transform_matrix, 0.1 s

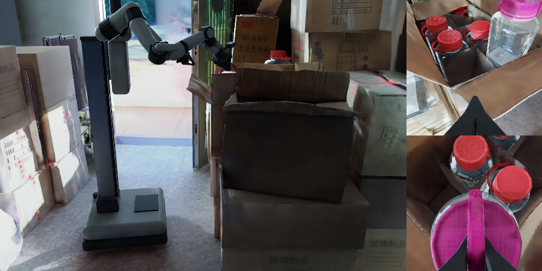R 609 -120 1047, 51 34 -79, 56 -83 0, 11. L 455 200 1030, 69 -61 -38, -66 -75 1, 0. Base. Camera 205 -2015 1370, 13 93 -34, 99 -14 0
right matrix: 0.652 0.558 0.514 0.609 0.439 -0.830 0.344 -0.120 0.618 0.001 -0.786 1.047; gripper: 0.011
left matrix: 0.291 -0.660 0.693 0.455 -0.248 -0.751 -0.612 0.200 0.924 0.006 -0.382 1.030; gripper: 0.000
base: 0.000 0.000 0.000

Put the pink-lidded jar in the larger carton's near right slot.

right matrix: 0.690 0.469 0.552 0.610 0.371 -0.883 0.287 -0.119 0.622 0.006 -0.783 1.019; gripper: 0.000
left matrix: 0.290 -0.660 0.693 0.455 -0.248 -0.751 -0.612 0.200 0.924 0.006 -0.382 1.030
base: 0.000 0.000 -0.001
